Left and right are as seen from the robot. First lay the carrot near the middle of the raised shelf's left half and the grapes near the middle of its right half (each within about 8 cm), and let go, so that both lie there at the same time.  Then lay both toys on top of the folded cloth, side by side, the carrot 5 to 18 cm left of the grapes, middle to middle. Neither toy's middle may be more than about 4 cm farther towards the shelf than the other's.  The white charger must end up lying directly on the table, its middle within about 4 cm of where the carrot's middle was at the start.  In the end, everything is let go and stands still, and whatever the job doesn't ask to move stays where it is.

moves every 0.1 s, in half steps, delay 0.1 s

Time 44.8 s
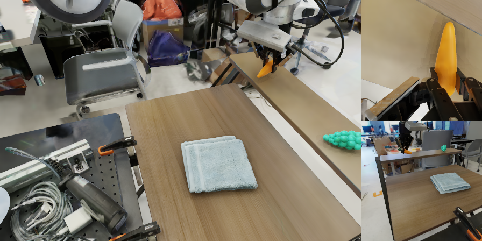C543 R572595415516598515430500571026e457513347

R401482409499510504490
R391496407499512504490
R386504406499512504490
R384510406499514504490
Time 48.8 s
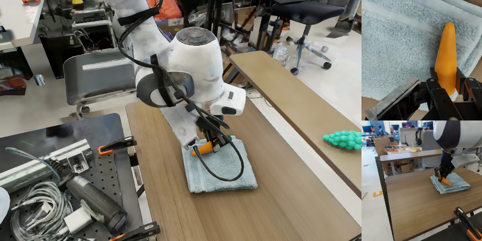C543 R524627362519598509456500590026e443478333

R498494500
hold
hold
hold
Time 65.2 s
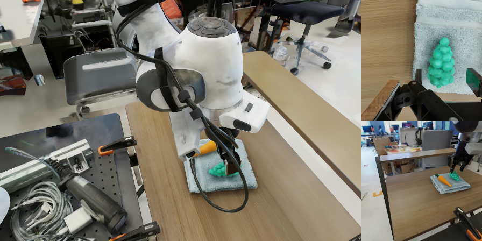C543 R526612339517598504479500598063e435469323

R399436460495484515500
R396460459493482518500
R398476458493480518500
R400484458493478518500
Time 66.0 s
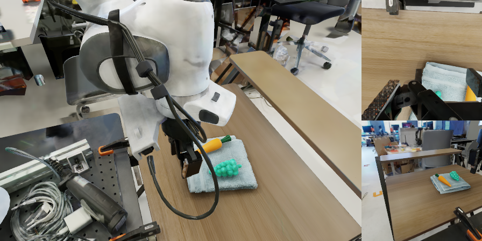C543 R499605329498600500463499593063e418458313

R410494456489476516500
R412494456489476516500
R414494453489476516500
R414494453488478514500
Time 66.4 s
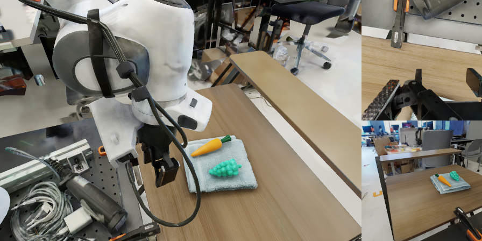C543 R484605324487599494452499588063e412456309

R415494451488478514500
R417494451488478512500
R417494451488478512500
R419496450488478512500
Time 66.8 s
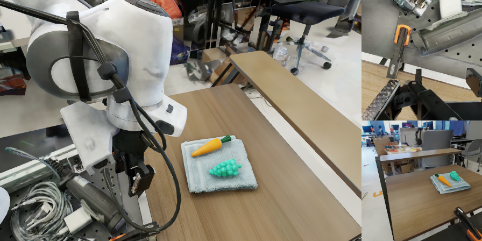C543 R470606318479597487443499582063e407455306

R419498450488478510500
R422502452488480510500
R429504457487482509500
R449502467491486504500
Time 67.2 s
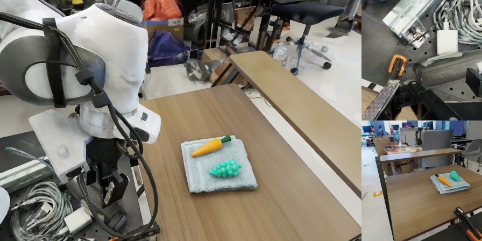C543 R456607312472594479435498576063e402454303

R466508472492488501500
R479514477492490501500
R486518478492492500500
R492520481492494500500
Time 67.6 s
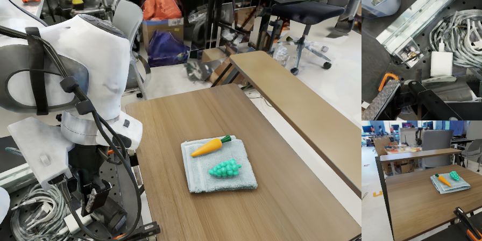C543 R447609309470592474430497571063e400454302

R499522484491494498500
R503524485493496497500
R508524488493496497500
R508526488493498497500
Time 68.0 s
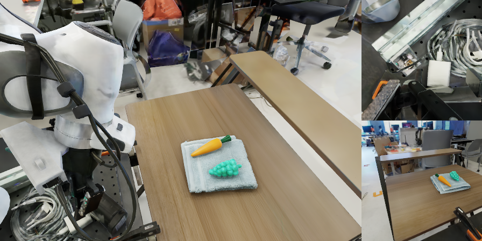C543 R444611307469591471427497569063e401454302

R510526488493498495500
R510524490493498495500
R515518491495500495500
R517514493495502495500
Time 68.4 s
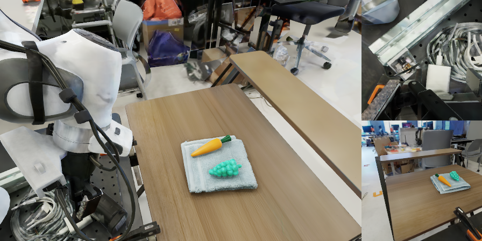C543 R442613306468590469426497567063e403454304

R519512494497502493500
R521510494497502493500
R521510494497502493500
R517508495497502494500
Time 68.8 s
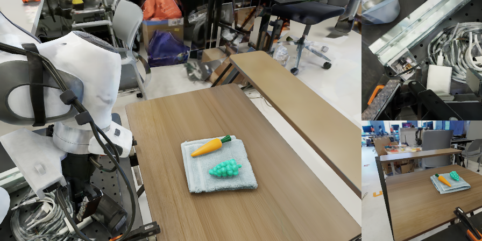C543 R442614306469590469426498567063e404454304

R512506498
R510504498
R508500500
R508498499
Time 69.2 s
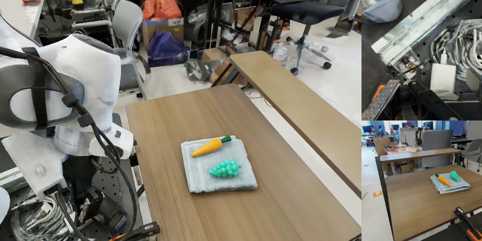C543 R443615306470590468427500568063e406454305

R506498499
hold
hold
hold
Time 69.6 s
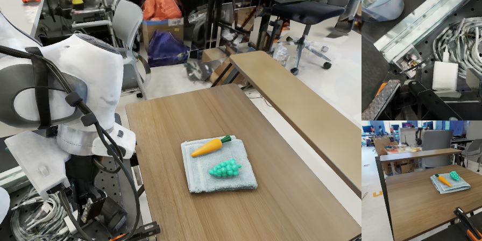C543 R445615306471590468427500568063e406454305

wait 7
R477504494498498502507
R459510489500496502507
R460510491500498500505
R467518496
R482526503
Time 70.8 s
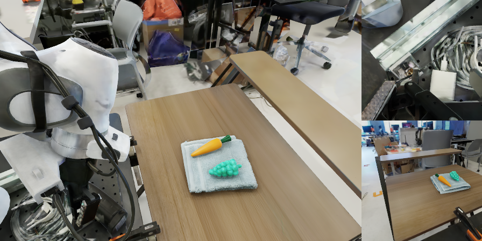C543 R441616304470589466425500566070e407455305

R491534506
R495540505
R495540505
R496538503
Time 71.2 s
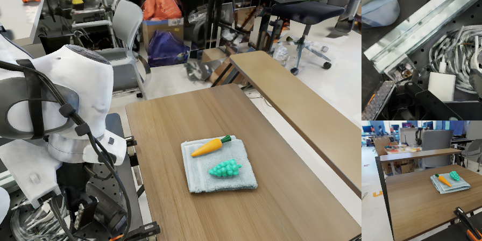C543 R440619304471590467425500566070e409455307

R499534504
R503532504
R507530503
R507528503
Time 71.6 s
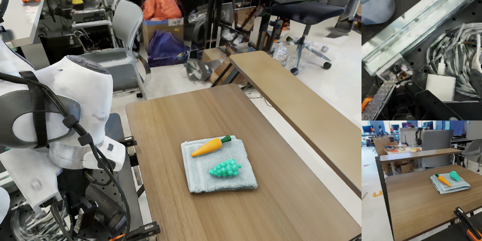C543 R438623304470590467425500566070e415457309

R507524503
R507518503
R507512503
R507512503
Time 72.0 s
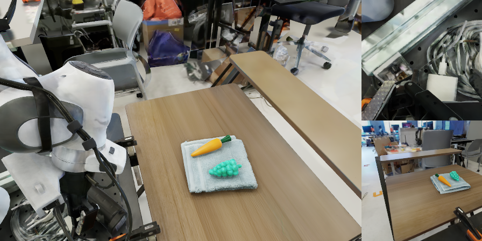C543 R438625304470589467425500566071e418458311

R507512503
R507512503
R507512503
R507512503
R507512503
R507512503
R507512503
R507512503
R507512503
R507512503
R507512503502502498460
R507512503502502498460
R507506503502502498460e509504504
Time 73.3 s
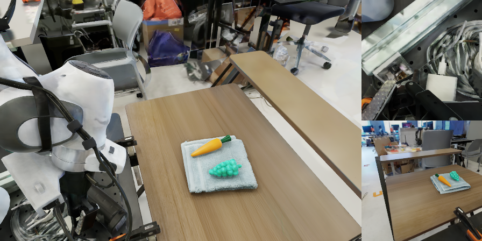C543 R438625304470589466425500566062e418458311

R500500500500500500460
R500500500500500500460
R500500500500500500460
R500500500500500500460
